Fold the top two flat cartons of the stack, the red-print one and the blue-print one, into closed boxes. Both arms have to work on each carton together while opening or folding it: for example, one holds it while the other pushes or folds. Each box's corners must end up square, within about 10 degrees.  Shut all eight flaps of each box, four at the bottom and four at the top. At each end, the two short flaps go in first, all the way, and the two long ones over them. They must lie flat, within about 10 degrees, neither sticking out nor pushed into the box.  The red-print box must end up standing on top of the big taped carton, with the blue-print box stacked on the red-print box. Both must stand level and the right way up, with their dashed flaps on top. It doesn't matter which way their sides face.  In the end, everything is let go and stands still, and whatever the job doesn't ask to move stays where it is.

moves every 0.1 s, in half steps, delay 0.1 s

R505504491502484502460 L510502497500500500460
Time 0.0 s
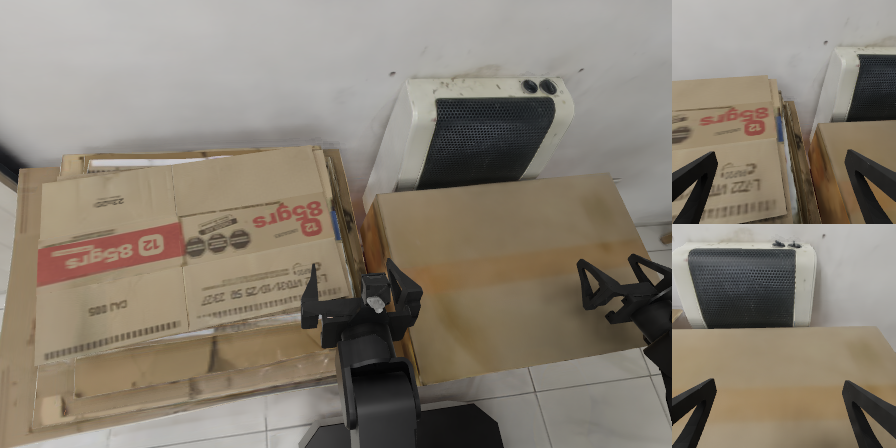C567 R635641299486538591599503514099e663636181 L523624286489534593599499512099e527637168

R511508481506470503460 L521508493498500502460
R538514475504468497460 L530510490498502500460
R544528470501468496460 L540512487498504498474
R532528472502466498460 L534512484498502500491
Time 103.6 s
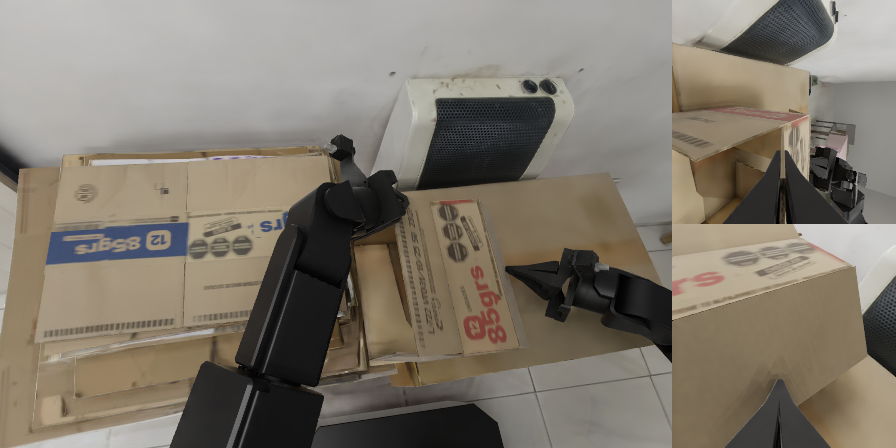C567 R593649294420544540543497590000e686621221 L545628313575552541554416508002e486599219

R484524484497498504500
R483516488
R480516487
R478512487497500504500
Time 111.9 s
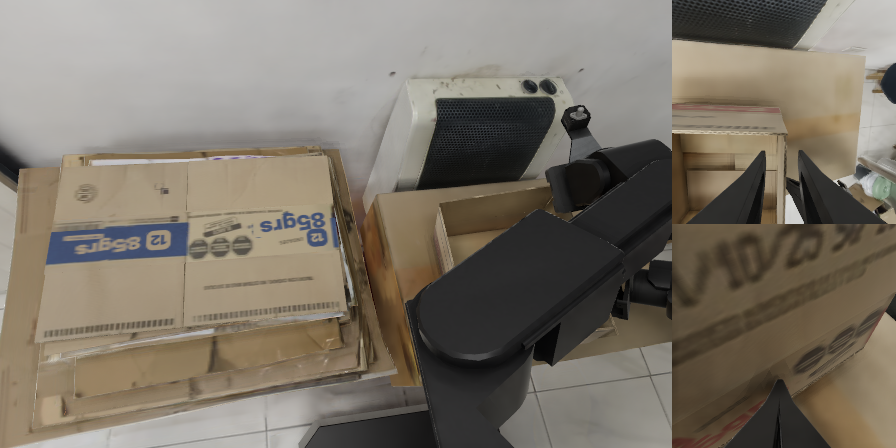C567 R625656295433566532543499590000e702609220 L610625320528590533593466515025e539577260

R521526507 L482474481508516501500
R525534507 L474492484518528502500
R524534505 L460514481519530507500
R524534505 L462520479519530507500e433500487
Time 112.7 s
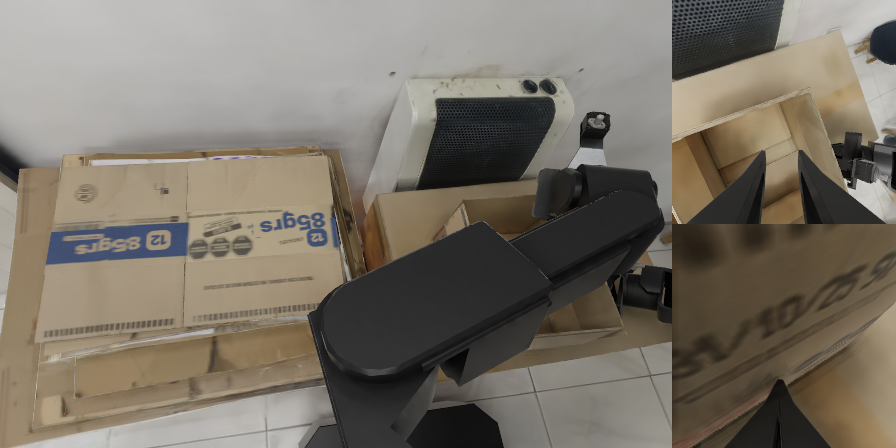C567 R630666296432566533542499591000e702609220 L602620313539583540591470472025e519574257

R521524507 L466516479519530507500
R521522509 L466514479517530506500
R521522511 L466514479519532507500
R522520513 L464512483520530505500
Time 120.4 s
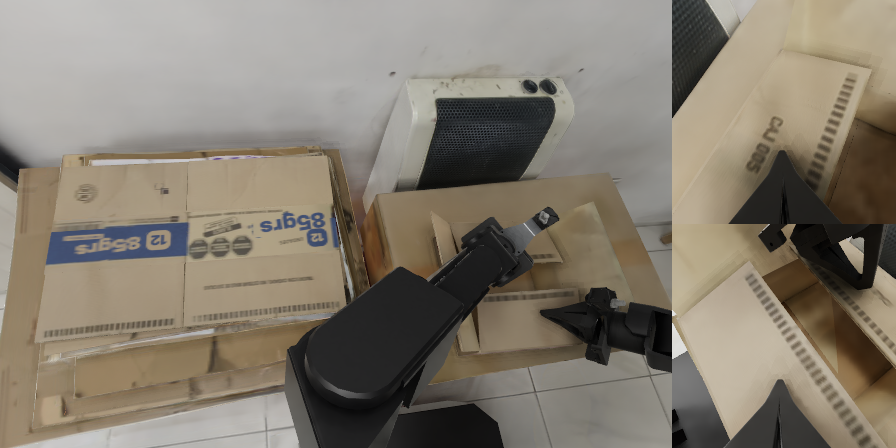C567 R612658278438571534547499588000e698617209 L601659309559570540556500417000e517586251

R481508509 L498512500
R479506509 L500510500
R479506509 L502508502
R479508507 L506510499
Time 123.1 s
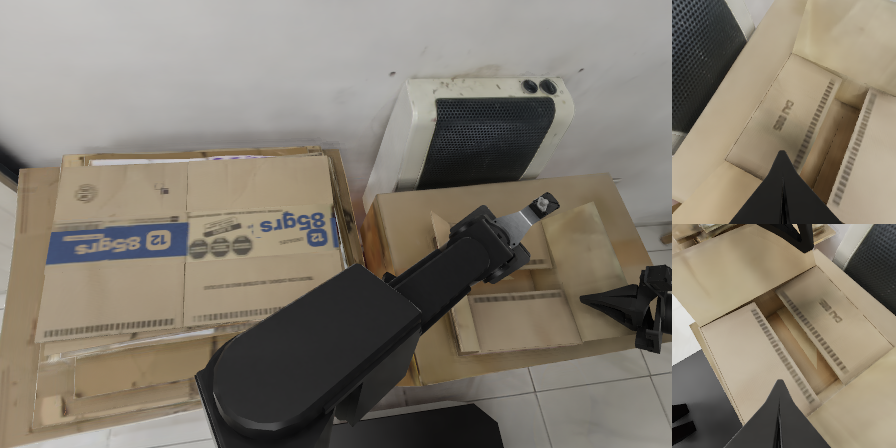C567 R620640281436570532546502589000e706610211 L587641305558571540556500417000e500577247

R591488526 L424484478
R572498522499504496500 L446488485
R574496522499506496500 L450486483
R576490520 L446482479
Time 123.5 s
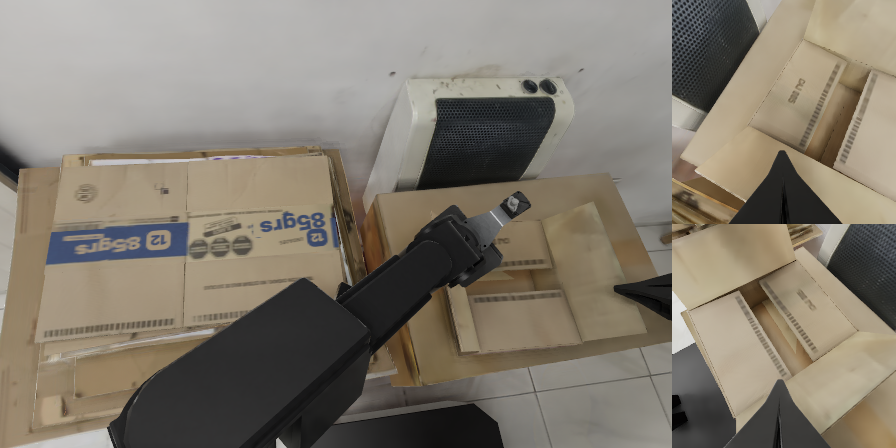C567 R632637285436570532545500589000e713602211 L574639303558571541557501418000e489573241

R595488529 L435480475
R577494525499504494500 L441484488
R561514524502504500500 L453506488504498497500
R553532525505502509500 L466528479507502491500
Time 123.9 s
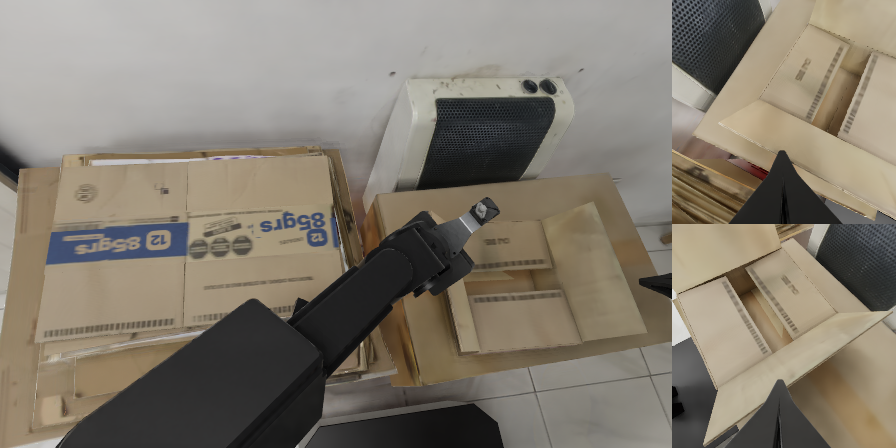C567 R643636288436569532545500589000e717596210 L563637300558570541557501418000e482571235

R569556529503506506500 L458552468505502491500
R571560530501508506500 L441576458499498494500
R523556523499508504500 L470576470496494499500
R472550516498506502500 L519560482498494502500
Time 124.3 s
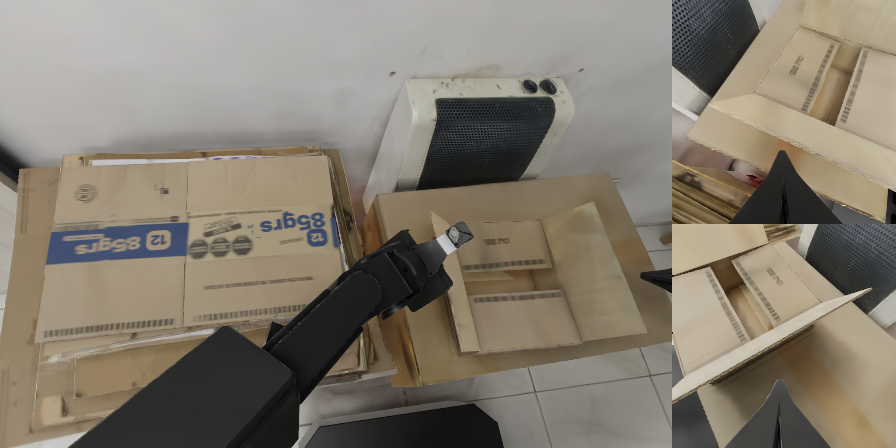C567 R652645293433565535545499589000e717597211 L559644295564563543555501417000e479574231

R442528510 L549540484
R437496502501498506500 L573508486499506496500
R448474497503500504500 L567484495501502496500
R435454491505498507500 L568466501503502492500e520518513
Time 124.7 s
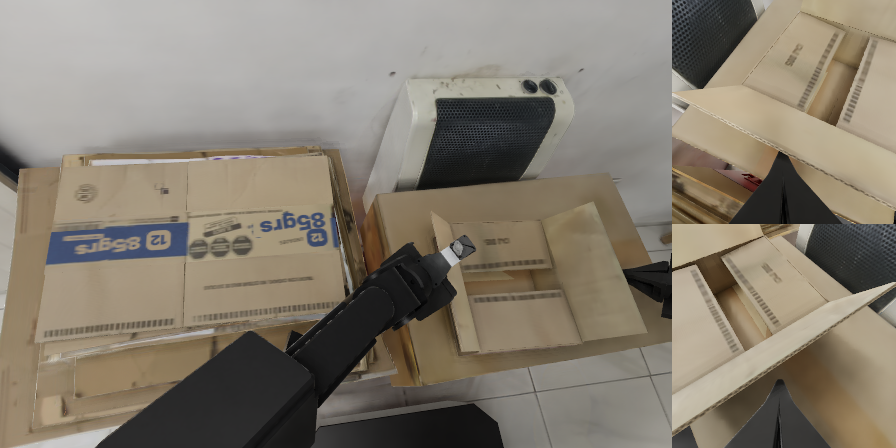C567 R644650295433564537548500588000e711604212 L565650294563564545557502418000e483579232

R423468486503496508500 L581474499503504492500
R424486484503496506500e466538497 L583490497501502494500
R427502484e462540497 L580508491
R427500484 L576512490
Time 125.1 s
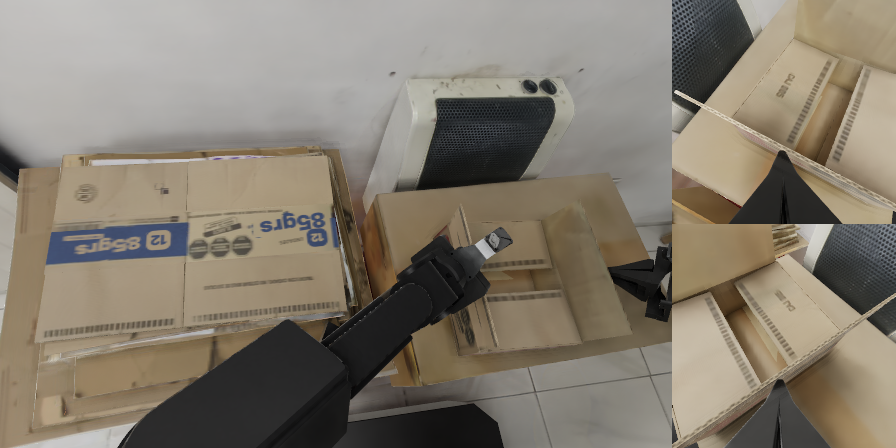C567 R632646294431562537547499588000e707608213 L577646297564561547558502418000e489582236

R438516484 L567528497
R448530485 L555540497
R455534486 L538548499
R477524489 L515536496
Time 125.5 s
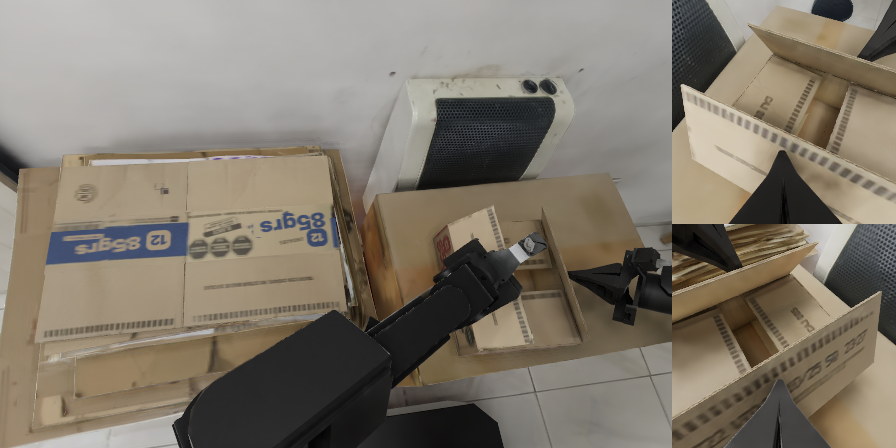C567 R620649293430561538546498589000e700614214 L590649296566560545556501417000e497586240

R491524491 L508532499
R495528493 L506532501
R491534491 L513538496
R487530488 L513536492
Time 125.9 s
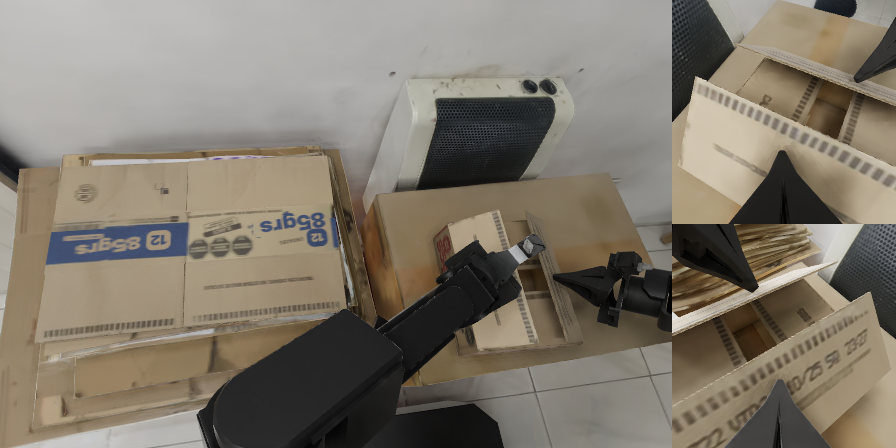C567 R617653293430561538546498589000e697616214 L592653298565560546557501418000e501589241

R495522489 L507526493
R499518492 L503522494
R501520492 L501520494
R499522490 L503524490
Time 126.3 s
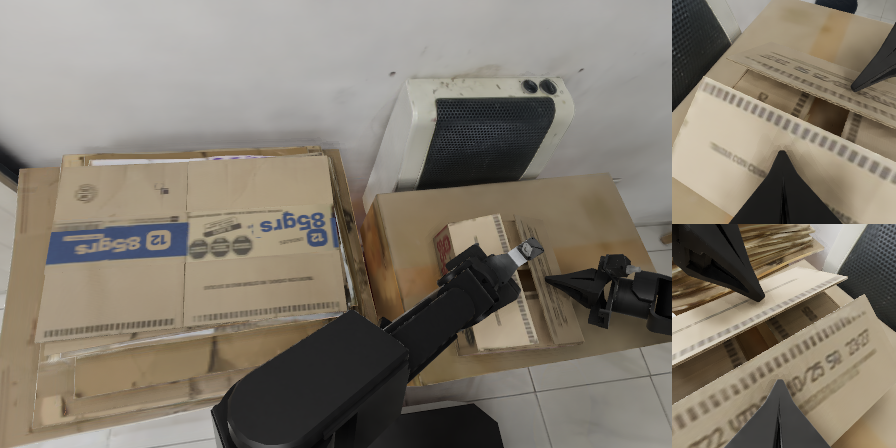C567 R616655293430561538546498589000e696617214 L593656298565560546557501418000e503591242

R499520490 L505524491
R499520490 L505524493
R499522490 L505524493
R499518490 L503520492
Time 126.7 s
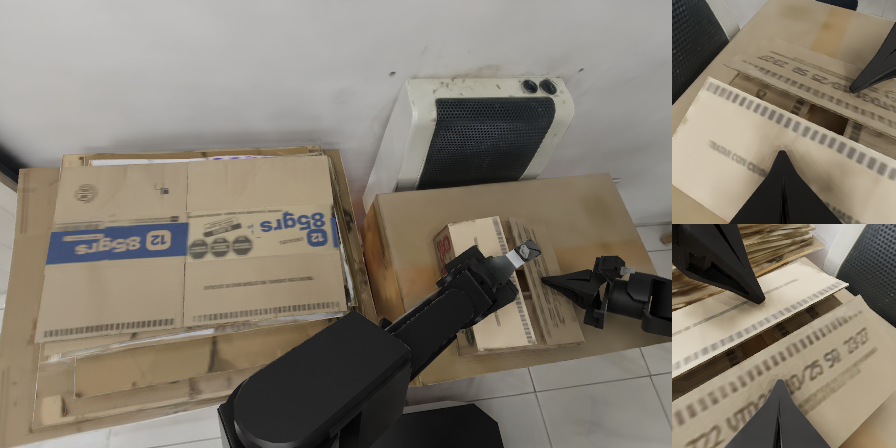C567 R615657293430561538546498589000e695618214 L594658298565560546557501418000e504591242

R501514490 L501516492
R503510490 L501512492
R503510490 L501510492
R503508490 L503510492
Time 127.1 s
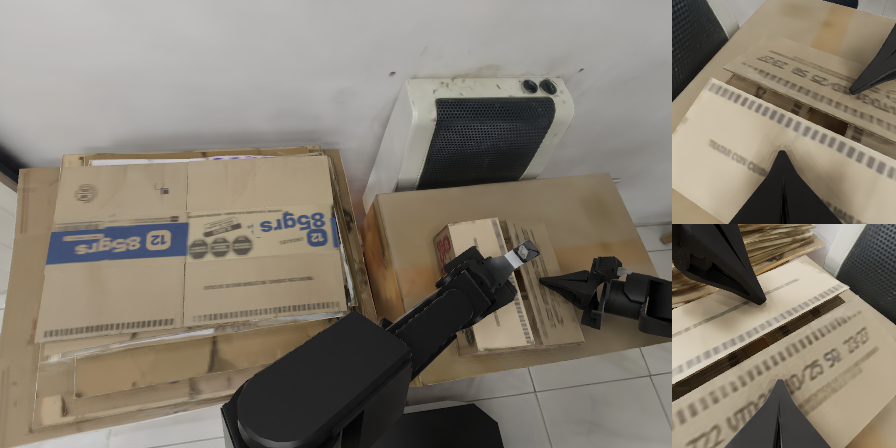C567 R615658293430561538547498588000e695618214 L594659298565560546557501418000e504592242

R503508490 L503510492
R501508490 L503506496
R503506494
hold
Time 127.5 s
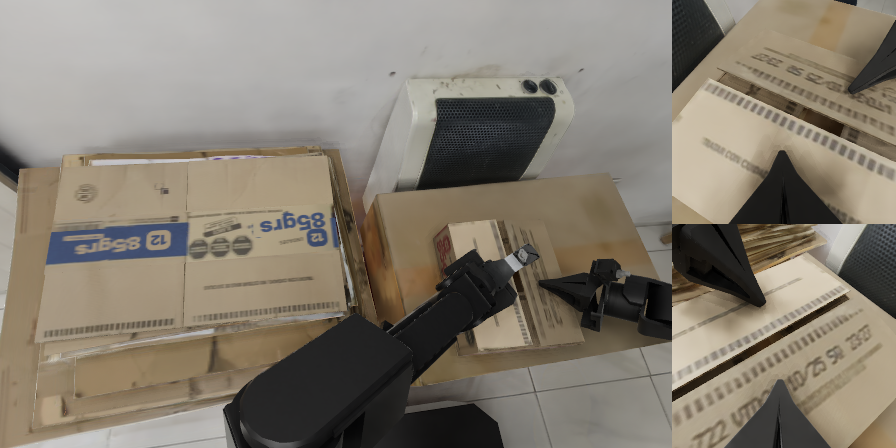C567 R615659292430561537547499589000e695618214 L594660297565561545557500418000e505593242

hold
hold
R512494498497490492540 L488494502497500504500
R525490495494478485540 L475488505495500505500
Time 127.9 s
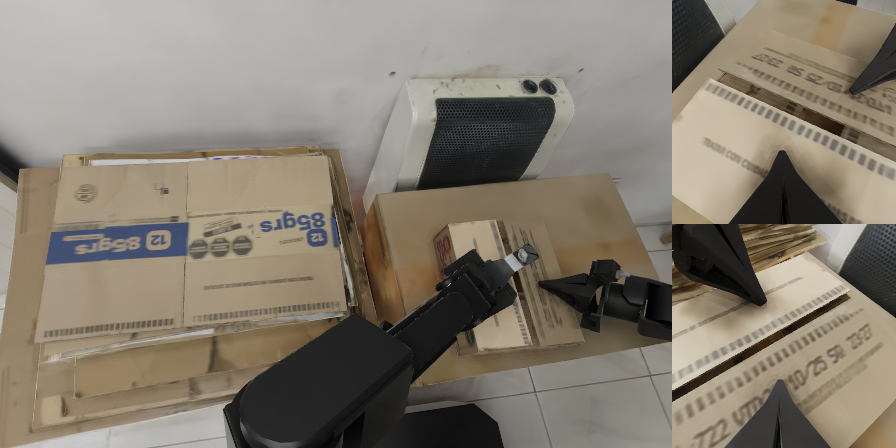C567 R615660291430562536545500589004e695618214 L594660297565562545557500418000e504592242

R537478507496474481540 L467478508495498505500
R557470528499476478540 L460472515497496508500
R554474521499476478540 L457464518499498508500
R546482514497476479540 L463460517499498506500
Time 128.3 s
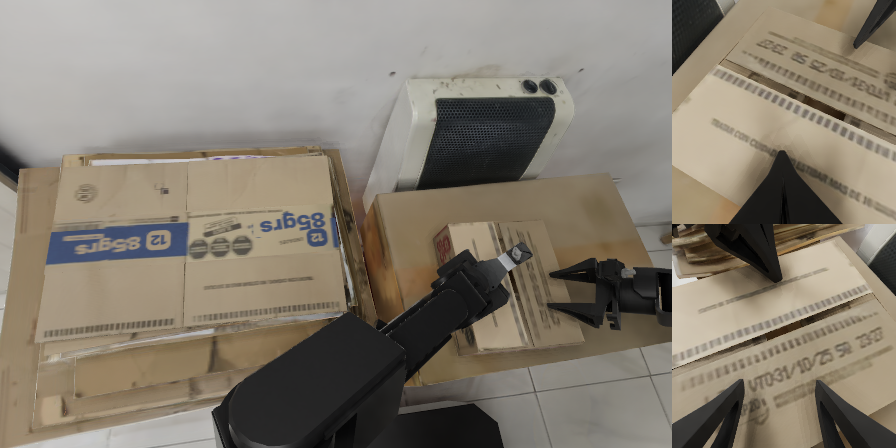C567 R619657289432571519527500596063e698612221 L589661296561568542557500418000e502591241

R544490520498474484527 L466470501497500506500
R549498539502474484514 L465480487497500506500
R556502550502476484500 L462488479495500505500
R556502548502478486500 L465490477495502505500
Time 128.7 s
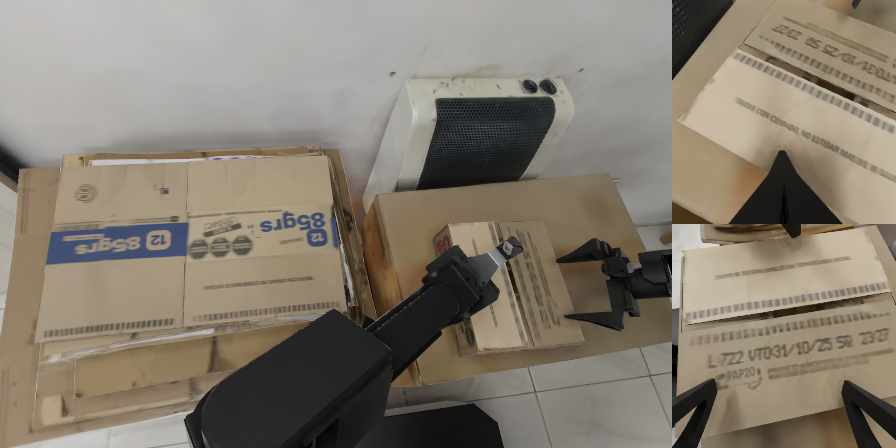C567 R624657290437577503505500600098e699605231 L583659295556572540558500418000e498587240

R552504545502478486500 L465490477497502506500
R545502542500478488500 L464488479497500508500
R522514533501488494500 L479504489
R495524522e486478532 L498514502
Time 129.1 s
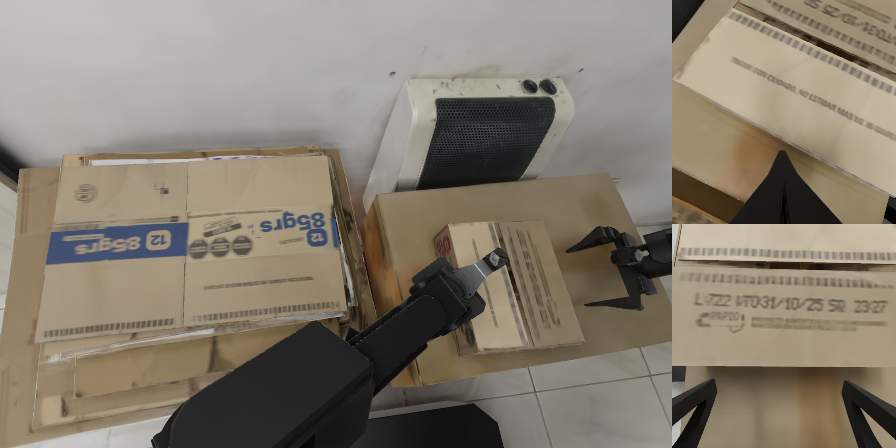C567 R635659296444583494488500599098e697598241 L576661290553577537558500418000e494586238

R484534502e489488521 L503524506
R496532497 L501528506
R500514516 L504528497
R492502515 L501520494
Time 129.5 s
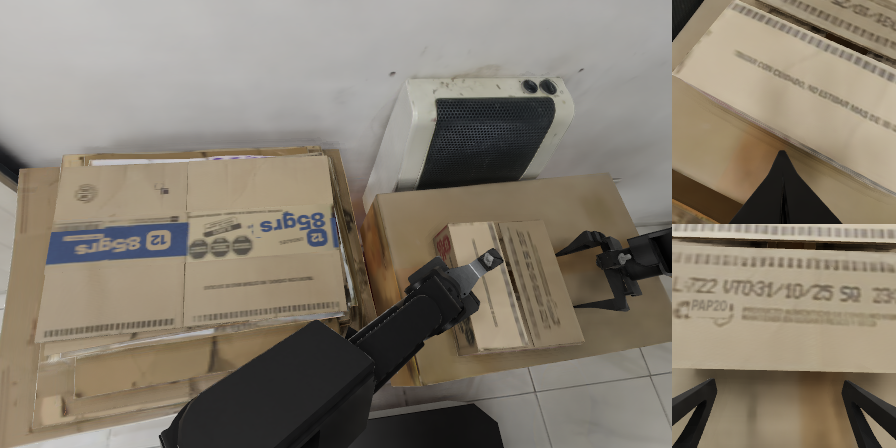C567 R634666296444583492488501599098e695597244 L576665291552576538558501419000e495587238

R484496512 L506510499
R483492510e494490513 L512502502
R483490510e496486514 L514500502
R485488508 L516500500
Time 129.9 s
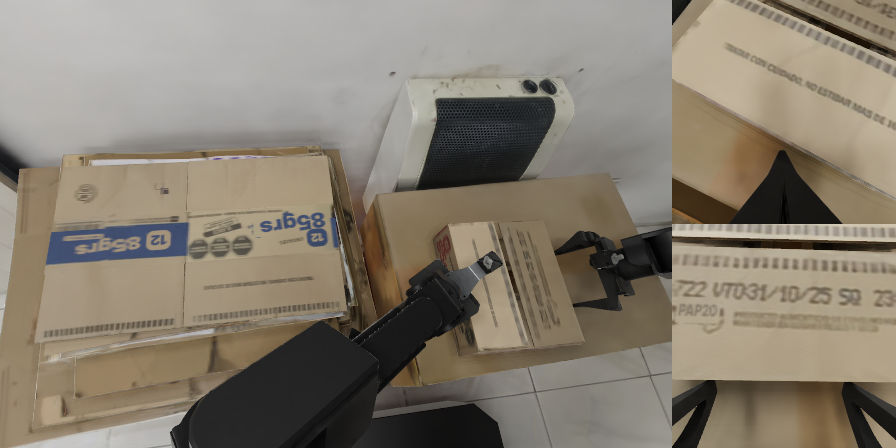C567 R632668296444582492488501599098e694597245 L578666291553576538558501418000e496588239

R487486510 L512500502
R485486510 L514500500
R485486510 L512500498
R485484510 L510498497
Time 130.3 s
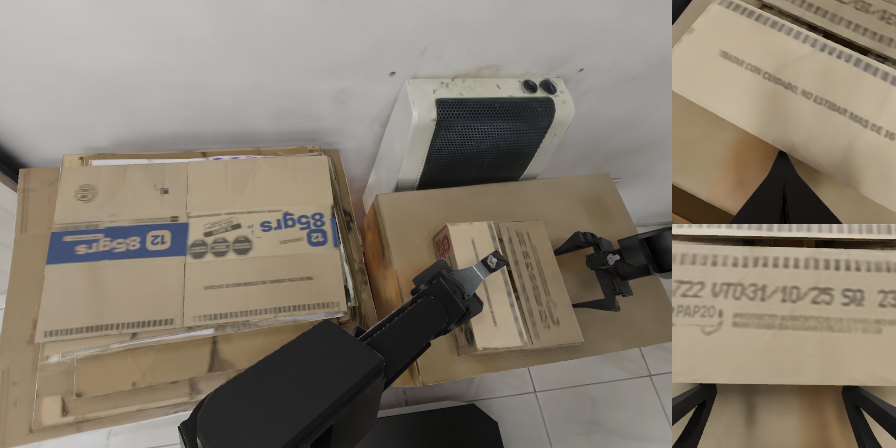C567 R631668296445583492488501599098e694596246 L579667291552577538558501419000e497589239

R485484510 L510500497
R485484510 L510498497
R483484510 L508498497
R485486510 L508498497
R485486508 L508498497
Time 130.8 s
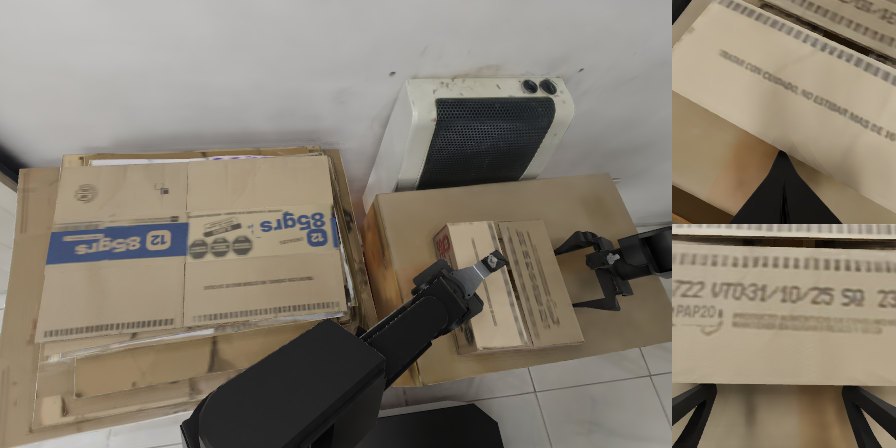C567 R632668296446584493488501599098e694596246 L579667292552577538559501419000e498589240

R485490504 L506498497
R486494500 L506500497
R488496498 L506500497
R488496498 L506500497
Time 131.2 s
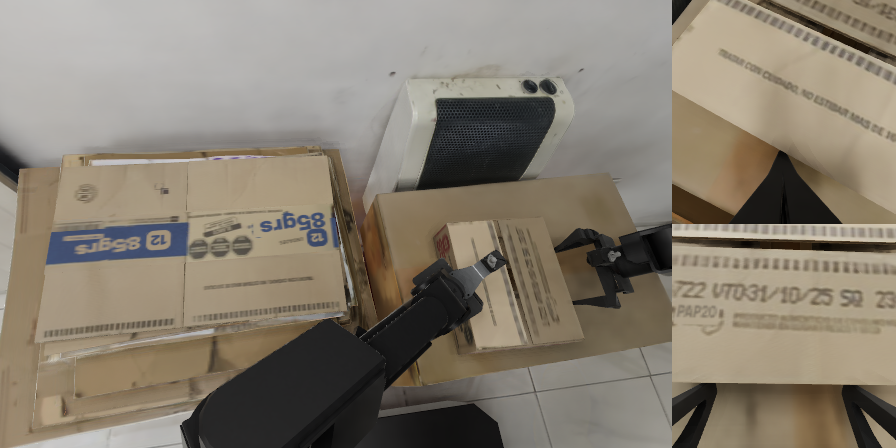C567 R631667297445584493488500599098e694596246 L578667292551577538559501419000e498589240

R488496498 L506500497
R488496498 L506500497
R488496498 L506500499
R488496498 L506500499
R488496498 L506500497
R488496498 L506500497
R488496498 L506500497
R488496498 L506500497
R498474500 L516478498
R508452501 L526456500
R533458507 L552452501503504492500
R555476509 L572452502508508485500
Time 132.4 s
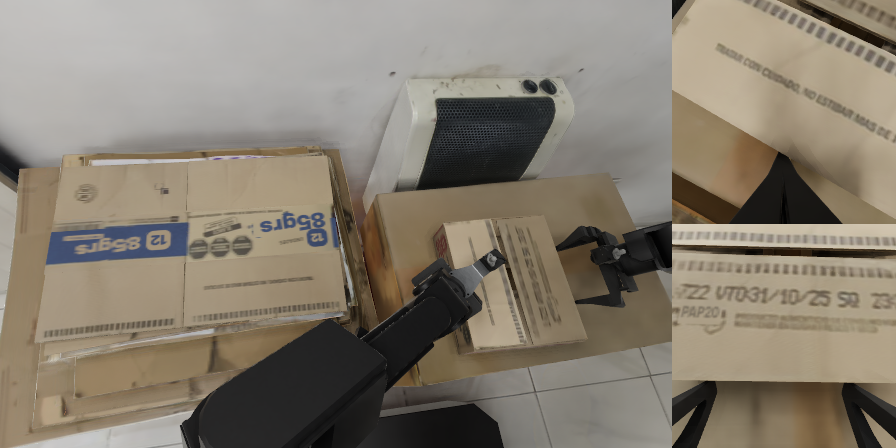C567 R630662297444582492487501599098e695594246 L578667292548579538561502420000e498589240

R563494509 L580456503508508483500
R548500502499502494500e524470501 L564462501506506487500
R540502501e520470505 L554464503506506489500
R539504497 L553468499506506489500
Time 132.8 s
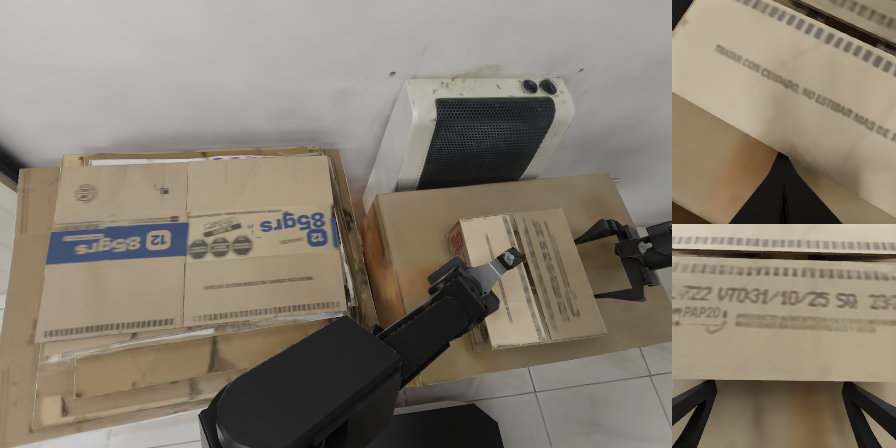C567 R637659299444582493487499599098e699590246 L584664293551576540560502420000e501590241

R543508498 L557470500506506489500
R541508497 L555470497506506489500
R536506499 L550470501505504491500
R533506496 L546470504505504491500
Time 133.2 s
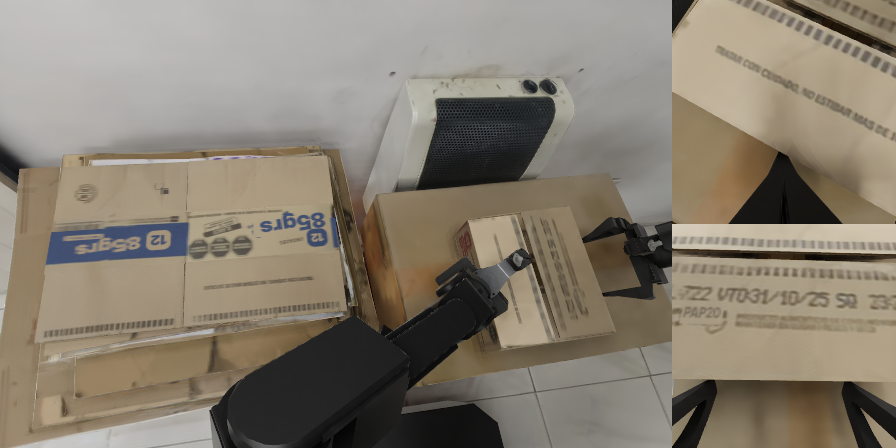C567 R640658299444582494487499599098e700587247 L588664292553574541560501420000e503591242

R535506497 L548470502505506491500
R535506495e514476502 L546470502505506491500
R527506496e512478502 L540470501505506491500
R523506493 L536470501505504493500
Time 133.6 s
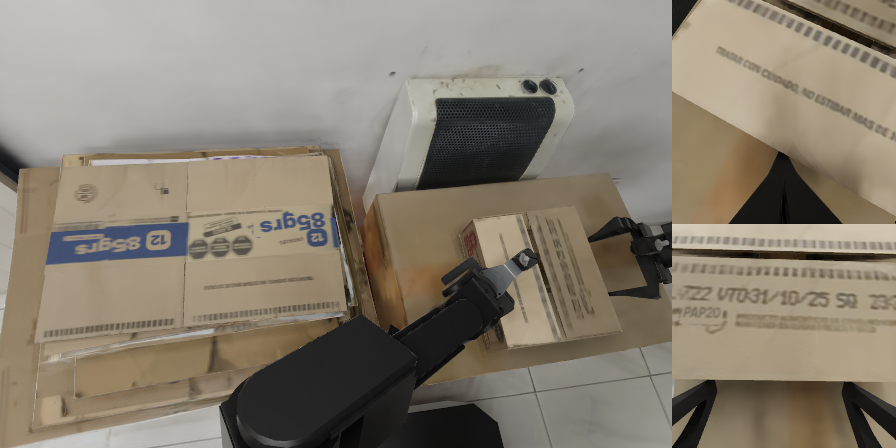C567 R643658300444583494487499599098e701585247 L591663293554573541560501420000e504591242

R515508494 L530474502503504492500
R515508492 L530474500503506492500
R515508494 L528474500503506492500
R515508494 L528474500503504492500
